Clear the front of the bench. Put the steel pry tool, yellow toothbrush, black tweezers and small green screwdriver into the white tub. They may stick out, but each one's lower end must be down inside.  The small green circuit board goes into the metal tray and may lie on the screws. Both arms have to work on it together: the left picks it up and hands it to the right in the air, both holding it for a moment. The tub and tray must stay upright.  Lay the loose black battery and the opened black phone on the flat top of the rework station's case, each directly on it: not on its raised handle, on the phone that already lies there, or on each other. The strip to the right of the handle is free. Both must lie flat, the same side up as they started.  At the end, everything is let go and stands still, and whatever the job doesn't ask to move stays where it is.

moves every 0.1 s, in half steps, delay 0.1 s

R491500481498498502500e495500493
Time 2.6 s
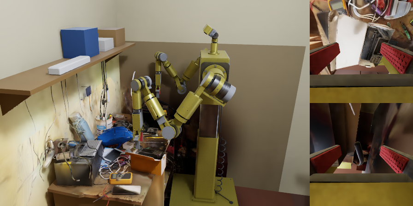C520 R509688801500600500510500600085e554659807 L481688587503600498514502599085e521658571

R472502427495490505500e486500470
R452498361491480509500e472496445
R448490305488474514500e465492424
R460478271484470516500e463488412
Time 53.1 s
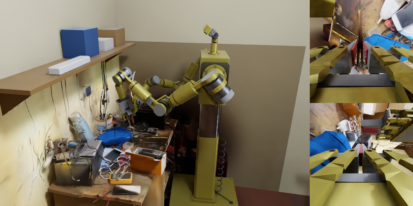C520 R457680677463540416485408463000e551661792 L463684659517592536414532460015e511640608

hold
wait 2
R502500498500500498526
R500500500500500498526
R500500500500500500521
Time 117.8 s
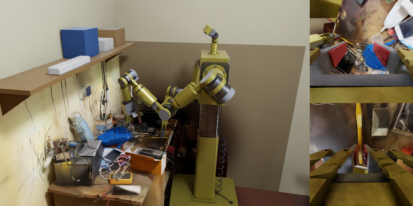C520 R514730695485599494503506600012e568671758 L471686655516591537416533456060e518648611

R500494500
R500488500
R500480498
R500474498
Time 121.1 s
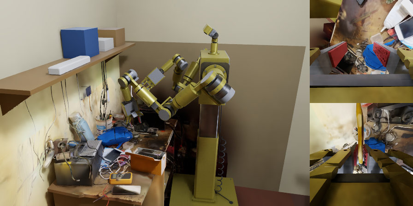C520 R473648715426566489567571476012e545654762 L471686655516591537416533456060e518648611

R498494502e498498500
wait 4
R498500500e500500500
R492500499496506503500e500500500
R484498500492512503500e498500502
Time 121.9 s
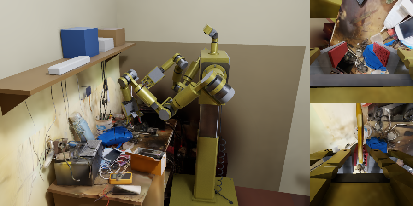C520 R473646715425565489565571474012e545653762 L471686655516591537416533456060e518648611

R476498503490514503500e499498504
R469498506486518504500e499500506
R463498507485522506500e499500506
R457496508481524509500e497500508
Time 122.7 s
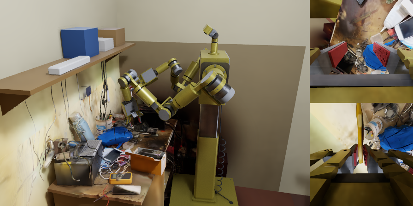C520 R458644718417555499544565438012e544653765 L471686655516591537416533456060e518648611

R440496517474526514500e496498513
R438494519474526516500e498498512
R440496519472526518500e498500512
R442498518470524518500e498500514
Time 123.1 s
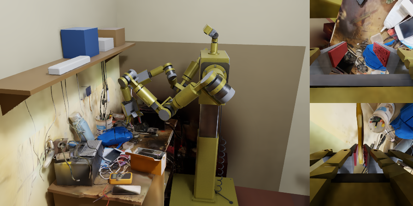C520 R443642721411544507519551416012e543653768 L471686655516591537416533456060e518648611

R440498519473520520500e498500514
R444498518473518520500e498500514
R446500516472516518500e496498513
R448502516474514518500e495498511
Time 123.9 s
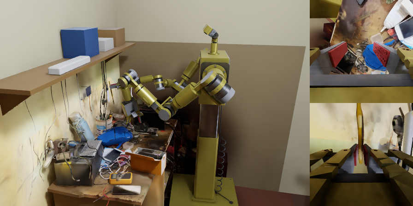C520 R420642727404523514488511401012e542652773 L471686655516591537416533456060e518648611

R467512509483504510500e497498508
R471512508485502508500e497498510
R475512506485500508500e499500508
R479510507489500508500e499500508
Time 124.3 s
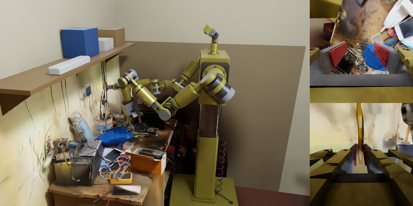C520 R413644728402517514485496401012e542652775 L471686655516591537416533456060e518648611

R485510506491502505500e499498504
R488506504494500503500e498498502
R494504501e500500502
Re500500500
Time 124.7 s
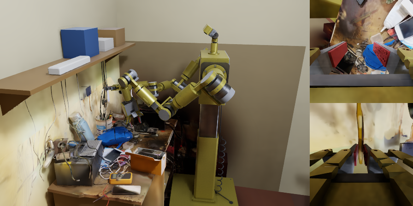C520 R410646729402514513486489402012e541652776 L471686655516591537416533456060e518648611

hold
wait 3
R500512500
R502522500
R504528499e520524485
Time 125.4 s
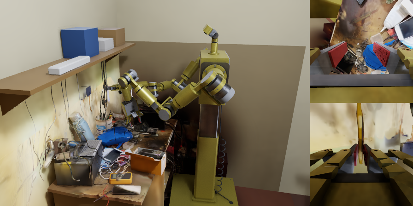C520 R410647729402513513486489402012e542652776 L471686655516591537416533456060e518648611

R504524499e523524481
R502526502
R502528500
R502530500
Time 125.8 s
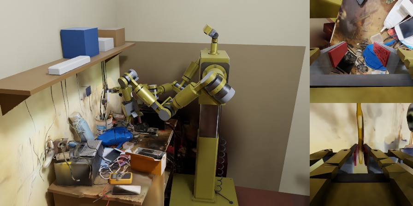C520 R410652729402513513486489402012e545656775 L471686655516591537416533456060e518648611

R502526500
R502524500e514514486
R500528498e516514484
R500530498
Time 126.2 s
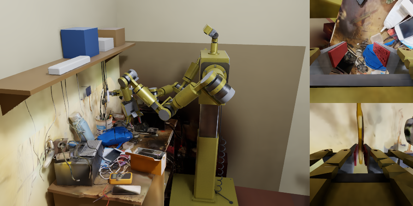C520 R411658729402513513486489402012e547658774 L471686655516591537416533456060e518648611

R500528498
R500528498
R500528498
R500528500
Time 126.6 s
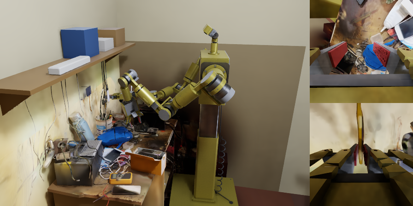C520 R410664729402513513486489402012e549659773 L471686655516591537416533456060e518648611

R500528498
R500528498e510508488
R500528498e510508488
R502530500
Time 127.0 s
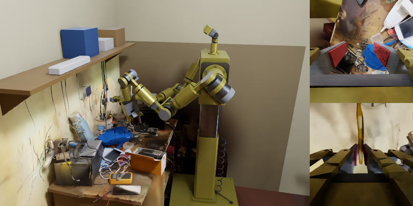C520 R410670729402513513486490402012e550660772 L471686655516591537416533456060e518648611

R502528500
R500516500
R500514498
R500518498
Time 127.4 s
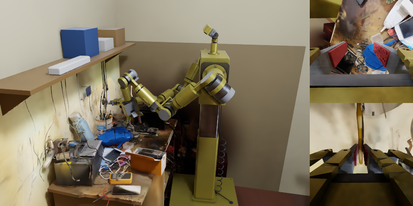C520 R410674729402514513485490402012e550661771 L471686655516591537416533456060e518648611

R500518500
R500518498
R500516498
R500510500
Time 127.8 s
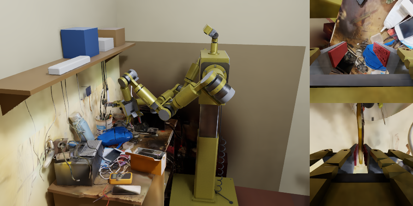C520 R410678729402513513485489402012e550661771 L471686655516591537416533456060e518648611

R500510500
R500512498
R500510498e507504489
R500510500e507504489
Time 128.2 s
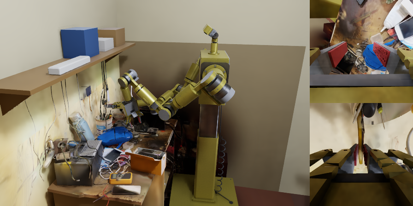C520 R410681728402513513486489402012e550661770 L471686655516591537416533456060e518648611

R500512500
R500510500
R500504498
R500504498
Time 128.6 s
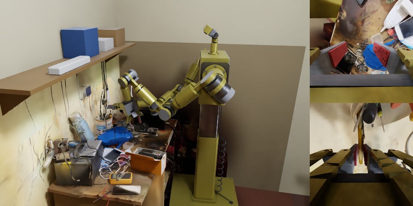C520 R410683728402513513486489402012e551661769 L471686655516591537416533456060e518648611

R500504500
R500506500
R500506500
R500504500
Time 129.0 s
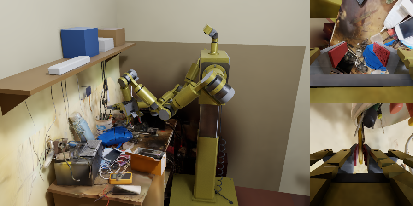C520 R410684728402514513485489402012e551661769 L471686655516591537416533456060e518648611

R500504500
R500504498
R500504498
hold
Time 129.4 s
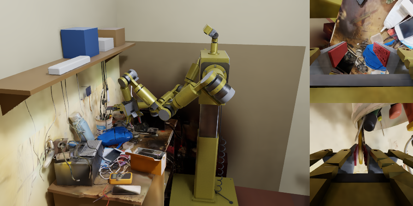C520 R410686728402514513485489402012e551661769 L471686655516591537416533456060e518648611

R500504500
R500504500
R500504500
R500506500
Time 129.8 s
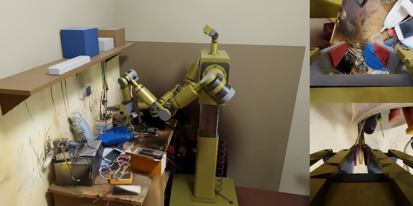C520 R411686728402514513485490402012e551661768 L471686655516591537416533456060e518648611

R500504498
R500502498
R500502500
hold
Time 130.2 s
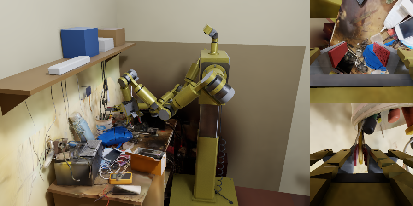C520 R410686728402513513486490402012e551661768 L471686655516591537416533456060e518648611

hold
hold
R502500500498500500514
R502500500498500500512
R506498499500500500509
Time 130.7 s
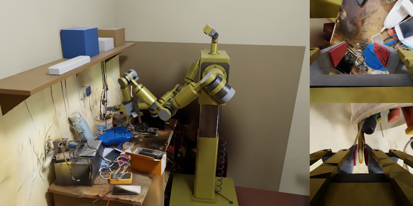C520 R410686728402513513486489402014e551661768 L471686655516591537416533456060e518648611

R510494499
R514488498
R516482498
R518480497
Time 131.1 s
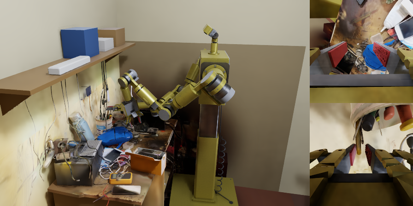C520 R412684727402513513486489402023e552662769 L471686655516591537416533456060e518648611

R518480497
R516480498498500500508
R518480497498500500508
R518478497500500500506
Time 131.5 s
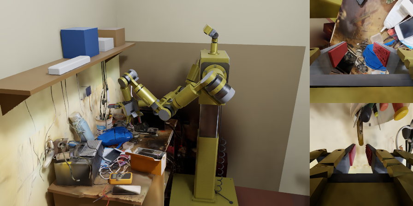C520 R416680727402513513486489402027e555665770 L471686655516591537416533456060e518648611

R518478497
R510488501
hold
hold
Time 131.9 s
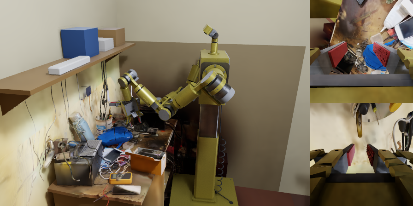C520 R419676726402513512486489402030e557667771 L471686655516591537416533456060e518648611

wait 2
L500500500500502500500e500500500
L502502500500506502500e500500498
L504506497501512504500e501504496
L503510495499520506500e499504494
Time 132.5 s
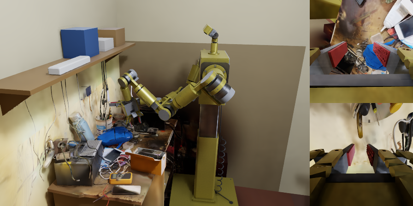C520 R419676726402513512486489402030e557667771 L471686655516591537416532457060e518648611

L505512493499524508500e499506492
L507514491499530510500e501508490
L509518491497536510500e500508488
L511522490497538510500e500510486
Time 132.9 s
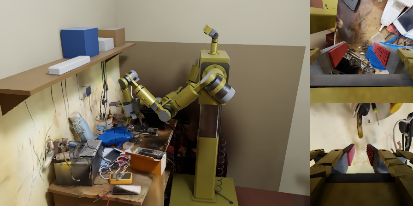C520 R419676726402513512486489402030e557667771 L472689653517593533406525478060e518649609

L512524488500542512500e502512484
L516526486500546512500e502512484
L518528485499550510500e502510484
L518528485499554510500e500508484
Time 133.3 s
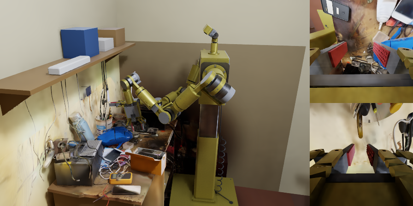C520 R419676726402513512486489402030e557667771 L475694651519595526402516511060e518651606

L520530483499554510500e501510482
L522532483499556508500e501510482
L524534482499558506500e501510482
L525534480501558504500e501510482
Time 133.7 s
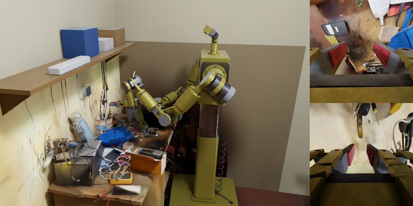C520 R419676726402513512486489402030e557667771 L479700648521596518412510547060e518653602

L527534478501558504500e503512479
L529534480502560502500e503512481
L531536479502560500500e503510481
L529534478502556500500e503510481
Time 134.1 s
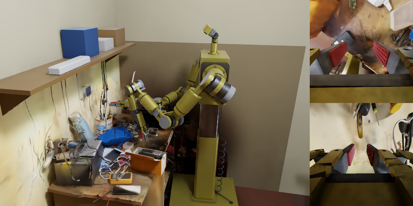C520 R419676726402513512486489402030e557667771 L486708643525597508448507585060e519656598

L529532478502554498500e504510483
L531530477501552496500e504508485
L529528478503550495500e504510483
L527528480503546495500e506508485
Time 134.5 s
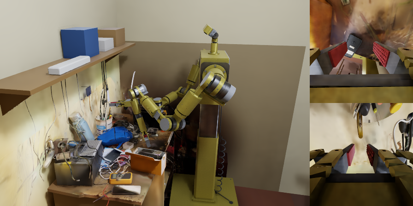C520 R419676726402513512486489402030e557667771 L492714639528596499482506598060e520657594

L527526480501542494500e504508487
L526522482503538493500e504506487
L522518485503532495500e504506487
L518516485501526496500e503504492
